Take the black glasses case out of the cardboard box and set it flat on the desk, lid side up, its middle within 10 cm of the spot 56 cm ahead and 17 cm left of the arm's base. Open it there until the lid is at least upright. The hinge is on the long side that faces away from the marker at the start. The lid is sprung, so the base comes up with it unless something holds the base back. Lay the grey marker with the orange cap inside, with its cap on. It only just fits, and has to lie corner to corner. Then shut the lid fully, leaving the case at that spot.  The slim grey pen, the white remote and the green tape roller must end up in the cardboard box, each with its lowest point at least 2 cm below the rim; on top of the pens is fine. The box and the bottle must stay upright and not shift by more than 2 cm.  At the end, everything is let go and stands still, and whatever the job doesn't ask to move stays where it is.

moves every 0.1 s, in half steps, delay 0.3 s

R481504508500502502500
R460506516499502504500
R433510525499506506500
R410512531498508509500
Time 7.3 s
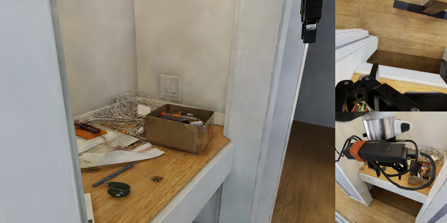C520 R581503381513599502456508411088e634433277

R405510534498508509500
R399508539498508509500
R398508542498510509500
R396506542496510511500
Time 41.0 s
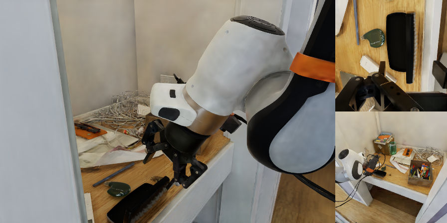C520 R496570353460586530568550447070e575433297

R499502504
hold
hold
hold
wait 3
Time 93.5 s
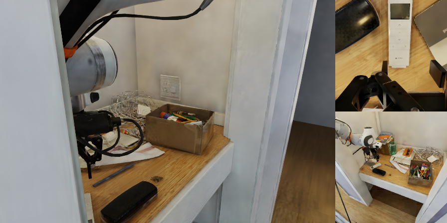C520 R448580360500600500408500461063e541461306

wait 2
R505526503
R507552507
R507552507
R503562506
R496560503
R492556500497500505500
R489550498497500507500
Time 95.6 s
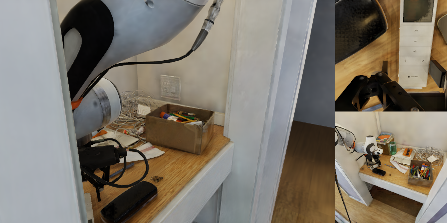C520 R451598361504600503408505461063e536470307

R485506495496500509500
R485506495495500507500
R485506495495500507500
R487504496495500507500
R491504498497498505500
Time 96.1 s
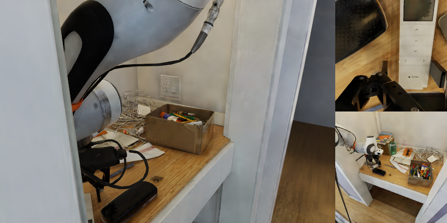C520 R451599362504600502408504461063e535471307

hold
hold
hold
hold
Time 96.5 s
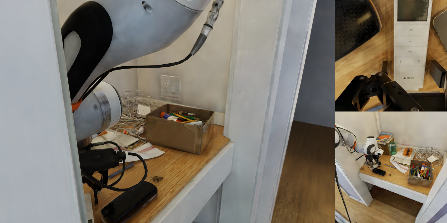C520 R449600361501600501408501461063e535471308

hold
hold
hold
hold
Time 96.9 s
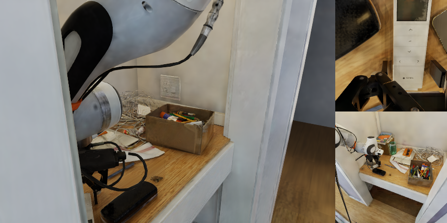C520 R449600361500600500408500461063e535471308

R502500502500500500460
R502500502500500500460
R502500502500500500460
R502500502500500500460
R502500502500502500460
R502500502500502500460
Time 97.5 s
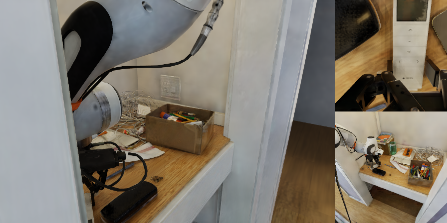C520 R449600361500600500408500461047e535471308

R502500502500500500460
hold
hold
hold
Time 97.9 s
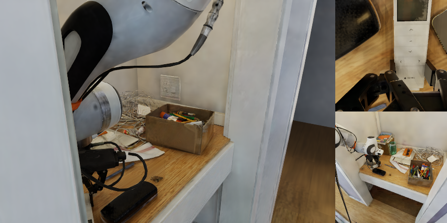C520 R449600361500600500408500461044e536471308

hold
R502470502
R502442502
R518414529500496500490
R535390555502494500490
R552394570500492498490
R564408571499490496490
R570424568499490494490
R557448542499492494490
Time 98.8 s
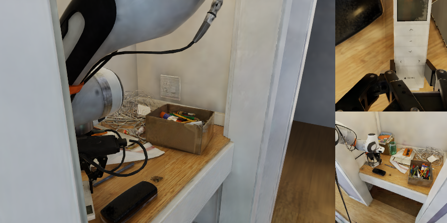C520 R448591367497600502408498460044e538468310

R554452539501492494490
R552452539501490494490
R556444549501488494490
R550450537499492494490
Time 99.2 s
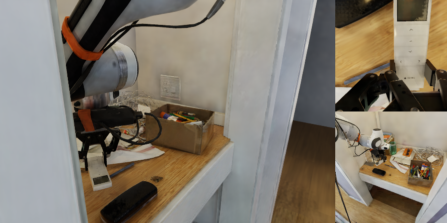C520 R455582379496600502410497457044e542462314

R553448543499492494490
R554446547499490496490
R557444554501490496490
R550452539501492494490
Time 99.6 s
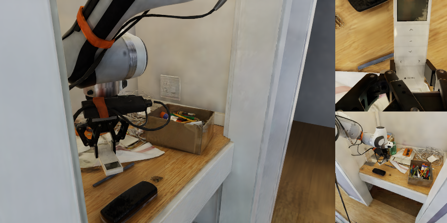C520 R459577387496600502412497454044e545460317

R550452541499492494490
R551452545499490494490
R553450557501488496490
R545456544501492494490
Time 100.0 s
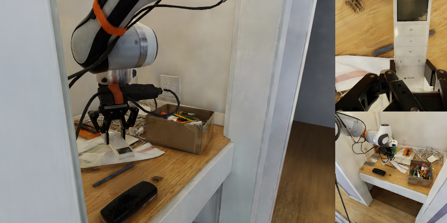C520 R464572397495600503413497451044e548457320

R544456551501492494490
R545456555499490494490
R547454565501488496490
R540460551501490496490
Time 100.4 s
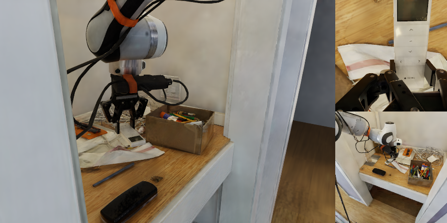C520 R470567405494600503415497447044e551456324

R543462553499492496490
R543464555499490496490
R545462565499490496490
R534468549499492496490
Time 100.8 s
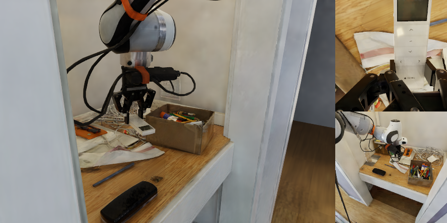C520 R476563415493600504417497444044e553456327

R535472555499492496490
R533476559499490496490
R535478569499488496490
R526486554499490496490
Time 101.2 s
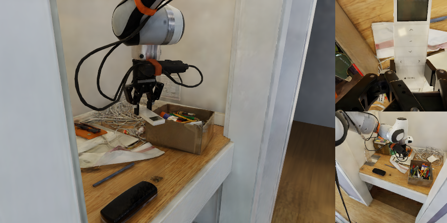C520 R482560425492600505419497441043e556456331

R528488560499490496490
R528490564497490496490
R532488573498490498490
R523490559498492498490
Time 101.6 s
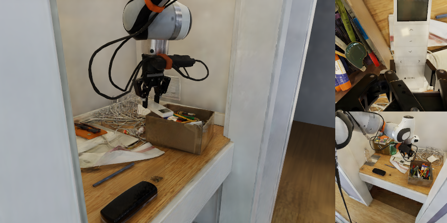C520 R488557434492600505422497437043e558457336

R524492563498492498490
R522496565498490500490
R524498575498490500490
R524522573498490500490
